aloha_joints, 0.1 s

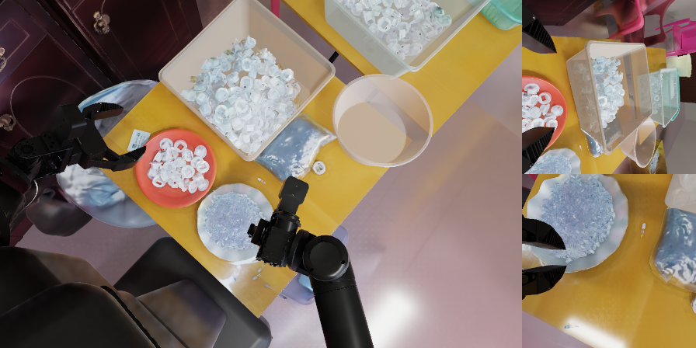R joints -31 -22 63 -87 -113 56 -66, 270 -12 61, -6 14 -99, 34 -93 -15, 22. L joints 55 8 27 -135 9 22 -30, 256 338 194, 78 -21 -59, -27 -96 -1, 94. Camera 238 -30 1071, 13 12 -98, 67 -74 0
[0.954, 0.142, 0.475, -2.349, 0.155, 0.384, -0.522, 1.00, -0.540, -0.385, 1.100, -1.521, -1.969, 0.976, -1.156, 0.24]

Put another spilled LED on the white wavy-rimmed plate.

[0.954, 0.142, 0.475, -2.349, 0.155, 0.384, -0.522, 1.00, -0.565, -0.471, 1.102, -1.554, -1.960, 1.030, -1.176, 0.25]
